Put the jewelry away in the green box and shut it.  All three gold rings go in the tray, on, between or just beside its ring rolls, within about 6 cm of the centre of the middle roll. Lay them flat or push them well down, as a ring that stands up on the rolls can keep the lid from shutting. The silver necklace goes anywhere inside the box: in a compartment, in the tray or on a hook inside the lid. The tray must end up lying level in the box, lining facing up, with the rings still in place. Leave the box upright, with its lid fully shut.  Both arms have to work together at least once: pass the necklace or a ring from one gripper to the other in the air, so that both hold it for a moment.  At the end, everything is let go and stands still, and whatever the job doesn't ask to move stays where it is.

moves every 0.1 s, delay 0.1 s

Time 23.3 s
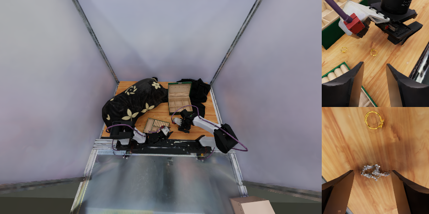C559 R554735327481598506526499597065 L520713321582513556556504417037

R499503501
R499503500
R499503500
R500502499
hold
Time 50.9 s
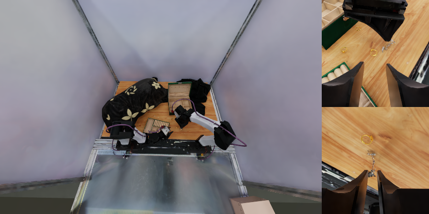C559 R543723329486598510587507550018 L520713321582513556556504417037

R502481491484546499500
R498483491484547499500
R496484491484547499500
R493486491484547500500
R491487492484547500500
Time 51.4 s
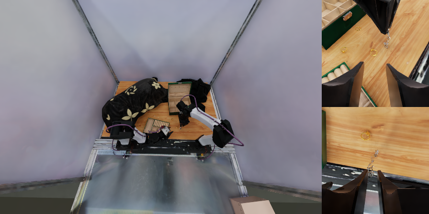C559 R541717330489599505599511504018 L520713321582513556556504417037

R489488494484548500500
R487488494484548500500
R486488495484548500500
R486488495484548500500
R486488496484548500500
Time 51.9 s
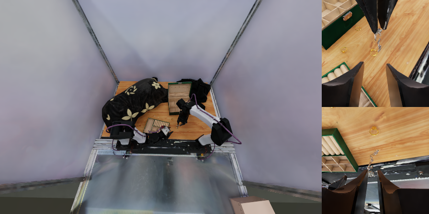C559 R535713331487599499587511452018 L520713321582513556556504417037

R486489497484549500500
R491492496487536499500
R496495495489524499500
R499497494492513498500
R501498494493508498500
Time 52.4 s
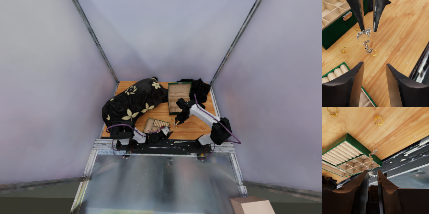C559 R530710333484599494558505419018 L520713321582513556556504417037

R502498494495505499500
R502498494495504499500
R502499494496502499500
R502499496497501499500
R502499498
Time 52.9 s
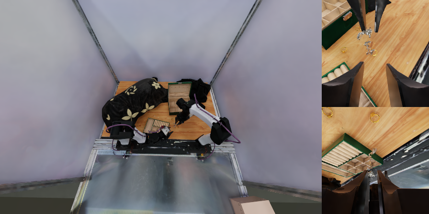C559 R530710332484598491555502416018 L520713321582513556556504417037

hold
hold
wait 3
R494497493
R488494486
R483491480
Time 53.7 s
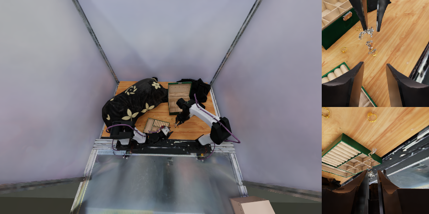C559 R530710331485598490554500416018 L520713321582513556556504417037

R481489477
R485489482
R488490488501503501500
R491493492501503501500
R491494493
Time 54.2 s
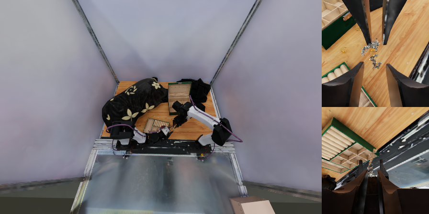C559 R523707325485598489555499416018 L520713321582513556556504417037

R493496494
R495496496
R497496498
R498496498
R498496498
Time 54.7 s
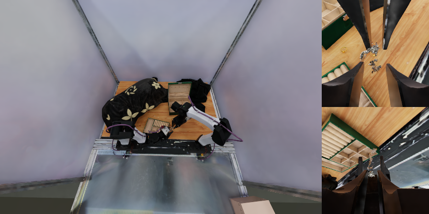C559 R522707324485598489554499416018 L520713321582513556556504417037

R499497498
R500497499
hold
hold
hold
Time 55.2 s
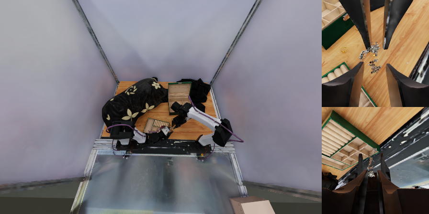C559 R522706323484598490554501416018 L520713321582513556556504417037

hold
L500500500500500500464
L500500500500500500464
L500500500500500500478
hold
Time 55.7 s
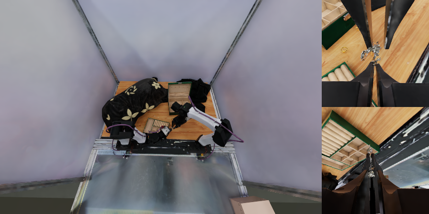C559 R522706323484598490554500416018 L520713321582513556556505418004

hold
hold
hold
hold
hold
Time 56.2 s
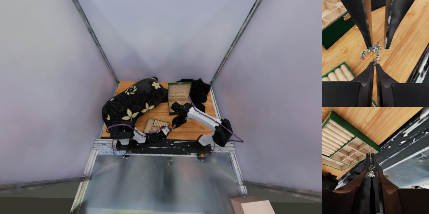C559 R522706323484598490554500416018 L520713321582513556556505418004

hold
hold
hold
R499501501500500500515
R500501501500500500515
R500501501500500500512
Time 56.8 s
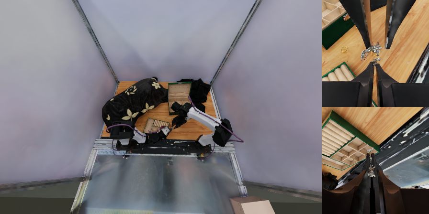C559 R522706323484598490554500416026 L520713321582513556556505417004

hold
hold
hold
R507499506 L489495493
R516497512 L479489486
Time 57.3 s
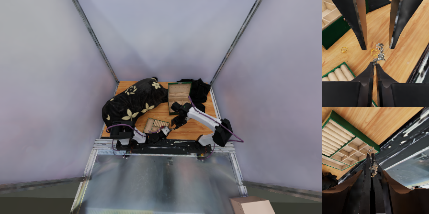C559 R522706323484598490554500416032 L520713321582513556556505417004

R518501514503490498500 L464485485498500505498
R518505514507479496500 L454484488496499510498
R514511510510469495500 L448494505492498521498
R512516511512464493500 L442513517489497533498
R512520514514462493500 L440531524487498545498
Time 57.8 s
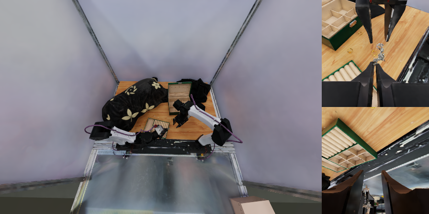C559 R527707327487599492566503425032 L508699319583512555555501417004

R512522515515461492500 L440535523485501550498
R512524515515461492500 L437532520482503551498
R514527514515461491500 L433529517481504550500
R515529514515461491500 L433527512480506548500
R500500500500500500500 L500500500500500500500
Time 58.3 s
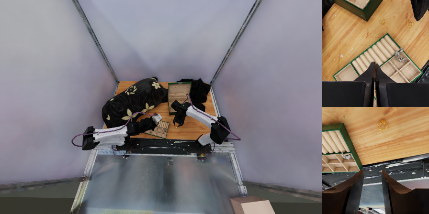C559 R529714330493600503592508461032 L491700334564553556558515420000

R500500500500500500500 L500500500500500500500
R499496499499505501500 L509496494502501494500
L498492506500497498500
L498492506500497499500
R502500499 L501493502
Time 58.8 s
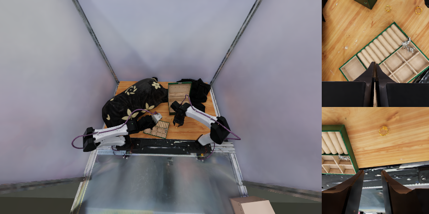C559 R529715330493600505594509466032 L488702335561558554556517419000

R502500499 L501493502
R502500499 L501493501
R502500499 L500495501
L499498500
L498501500
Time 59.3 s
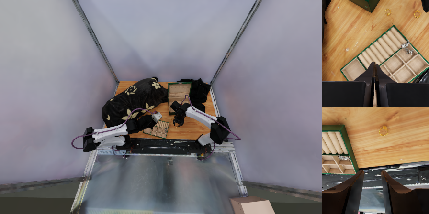C559 R529715330493600505594509466032 L489700335562557555556517419000

L498502500
hold
hold
hold
hold
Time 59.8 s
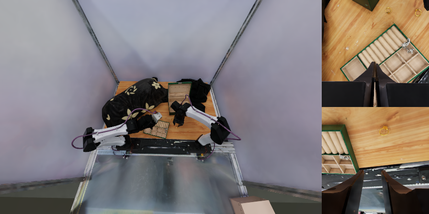C559 R529714330492600506594509466032 L489700335561558554557516419000

hold
R488506499499499497500 L487491501500495499514
R475510498500498496500 L473483502499490498508
R456516498500497494500 L455470503499483496513
R441518502501497493500 L442462504499478496500
R440514507503499495506 L434463503498475498514
R445512509505500496506 L430469503496474500510
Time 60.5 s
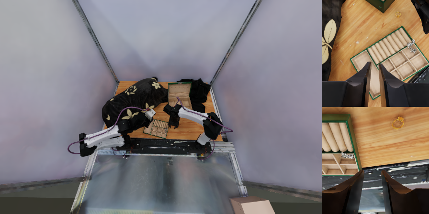C559 R518720327500600501596501471033 L478689336557553563569511428015

R465507510505502498500 L427475502494474502515
R480502510505502499500 L427478501493474503509
R491500510504502500500 L428478498493475503515
R493499509503501500500 L432476495492478501509
R493499509503501500500 L442480493492482500512
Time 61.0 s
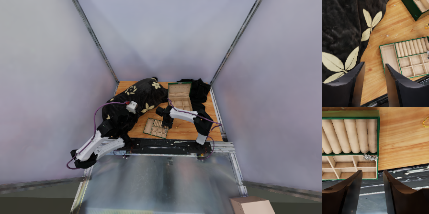C559 R508723327502600503596499471037 L448670340531551580593503463039

R493499509 L453483492493488500507
R495499507 L480495490493500501505
R498501505 L501503491494509502500
R499501502 L516509494494515502500
L514509497495512502500
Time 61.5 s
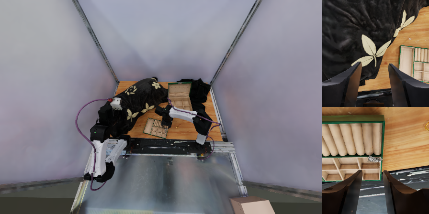C559 R507722329502600506596499471037 L433664339514553583598501482045

L509507499497508501500
L506505500498506501500
L505504501498504501500
L503504501
L501503501
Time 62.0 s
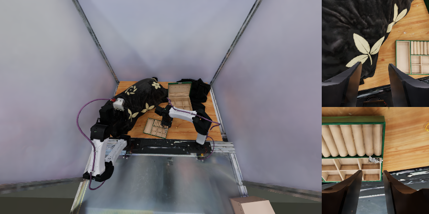C559 R507723330503600506596499471037 L436665339521556580596501473045

L499502501
L497501500
L497501500
L498501500
L498501500
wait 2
R499506500
R499511499
R499515499500499501500
R501515498
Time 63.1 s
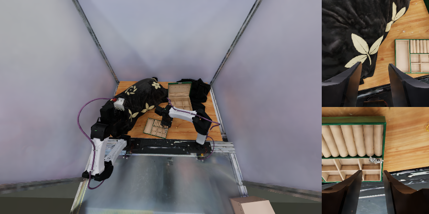C559 R506723330502600507596500471037 L436666339522557579596502472045

R504517496
R506517494
R506519494
R506517494498499498500
R506517494
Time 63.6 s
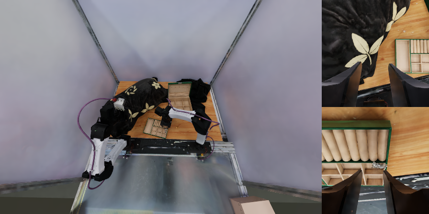C559 R505726331500600507596502471037 L436666339522557579596502473045

R506517494
R507515493498499498500
R507513493497499498500
R507510493497499498500
R507509493497499498500
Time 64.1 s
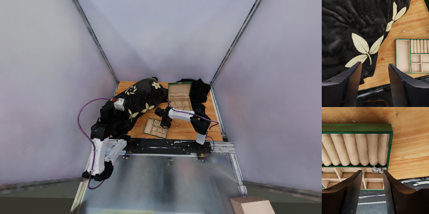C559 R505728331500600508596502471037 L436666339522557579596502473045

R507509493497499498500
R507509493497499498500
R506508493497499498500
R504505495
R501502497
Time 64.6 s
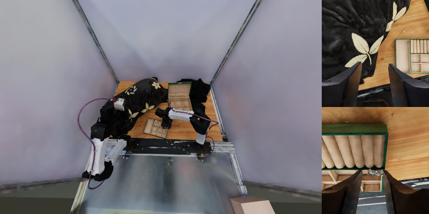C559 R507730329502600506596500471037 L436666339522557579596502473045

hold
hold
hold
hold
R500501500
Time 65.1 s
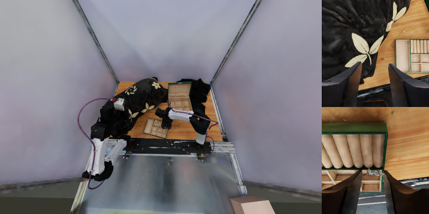C559 R507731329502600505596500471037 L436666339522557579596502473045

R501502501
R501502501501500500495
R500502501501500500495
R500501500501500500494
R499501501501501500494
R499501502501501500495
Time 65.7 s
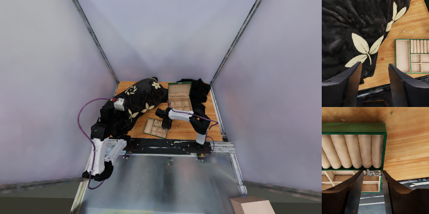C559 R507731329502600505596499472032 L436666339522557579596502473045

R498501502501501501494
R498501502501501501494
R498501502501501501494
R497501503501501501494
R496501503501501502494
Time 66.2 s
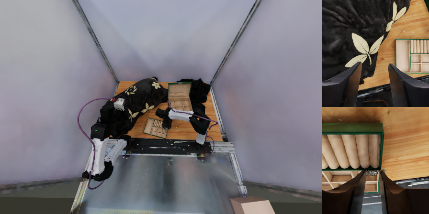C559 R508731328503600504596498472023 L436666339522557579596502473045

R496501503501501502494
R495501503501501502494
R494501503501501502494
R494501504501501503494
R494501503501501502495
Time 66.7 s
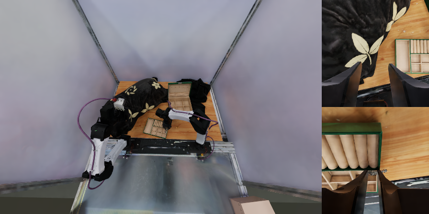C559 R509731328504600504596497472018 L436666339522557579596502473045

R494501503501501502495
R494501503501501502507
R495500503
R495500503
R495500503
R495500503
R495500503
R495500503
R495501503
R495500503
R495500503
R495500503
R495501503
R495501503
R496498502
R497496501
R497494501
R498492501
R498488500
R498486499
R496481497
R493476495
